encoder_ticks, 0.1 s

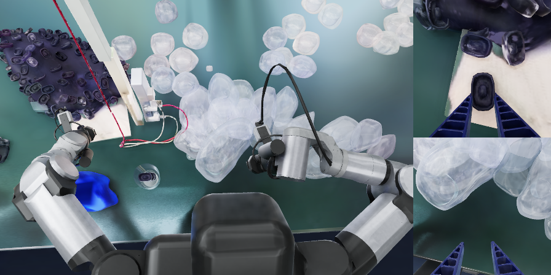R joints -63 -68 45 -133 -78 88 -27, 313 -153 211, 23 14 -96, 26 -96 -8, 38. L joints 95 158 40 -65 17 8 -50, 510 502 31, 57 23 -79, 37 -93 0, 30. Camera 64 27 1197, 33 -1 -94, -4 -100 0
1330,1274,2564,532,1162,3050,1743,38,3133,3849,2497,1304,2238,2137,1474,30

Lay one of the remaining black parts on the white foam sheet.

1330,1274,2564,532,1162,3050,1743,38,3149,3861,2502,1333,2244,2125,1467,0
